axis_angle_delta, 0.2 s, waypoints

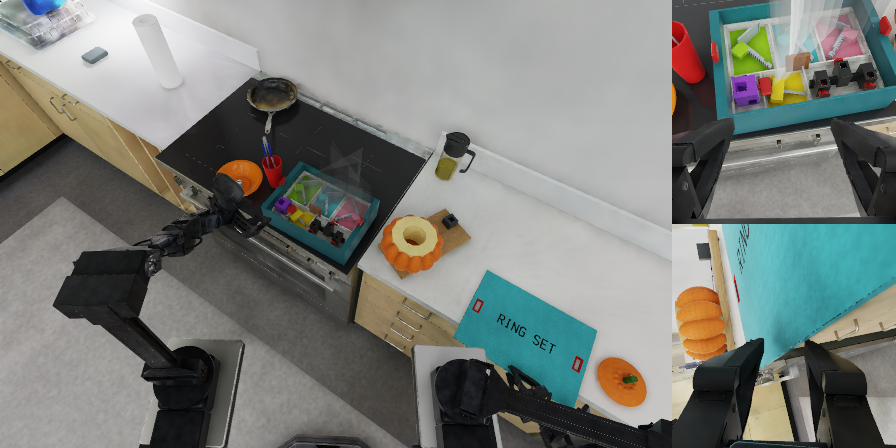R 85 -518 0, 90 22 -37, -36 -9 -93, 31. L 427 208 250, 61 -51 -60, -64 -77 0, 78. Camera -99 -23 1082, 51 2 -86, 5 -100 1

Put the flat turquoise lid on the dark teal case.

right position: -0.1 0.1 0.0; rotation: 0.41 0.58 -0.71 0.5; gripper: 0.0
left position: 0.0 -0.1 0.0; rotation: -0.29 0.56 -0.78 0.4
